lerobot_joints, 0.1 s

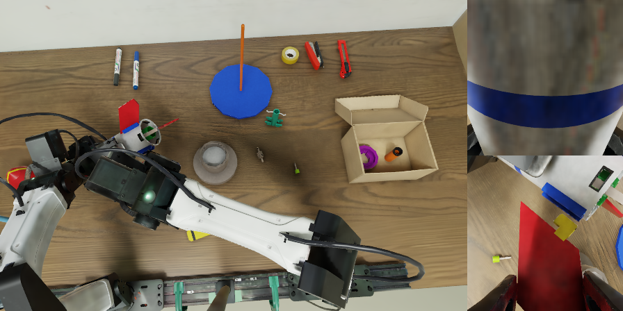R joints 65 109 99 -55 24 -3, 260 134 200, 52 18 -83, 78 -50 38, 44. L joints 14 81 43 -18 19 77, 340 286 99, 58 -18 -80, -78 -42 -47, 69. Camera 54 -25 835, 34 -2 -94, -7 -100 0
{"right_j1.pos": 65.3, "right_j2.pos": 109.0, "right_j3.pos": 99.2, "right_j4.pos": -54.6, "right_j5.pos": 24.0, "right_j6.pos": -3.5, "right_grip.pos": 45, "left_j1.pos": 13.8, "left_j2.pos": 81.3, "left_j3.pos": 43.1, "left_j4.pos": -18.3, "left_j5.pos": 19.4, "left_j6.pos": 76.9, "left_grip.pos": 71}

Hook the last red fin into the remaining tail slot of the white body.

{"right_j1.pos": 64.5, "right_j2.pos": 110.6, "right_j3.pos": 98.9, "right_j4.pos": -54.0, "right_j5.pos": 22.2, "right_j6.pos": -3.7, "right_grip.pos": 0, "left_j1.pos": 13.8, "left_j2.pos": 81.1, "left_j3.pos": 42.5, "left_j4.pos": -18.0, "left_j5.pos": 19.5, "left_j6.pos": 77.1, "left_grip.pos": 29}
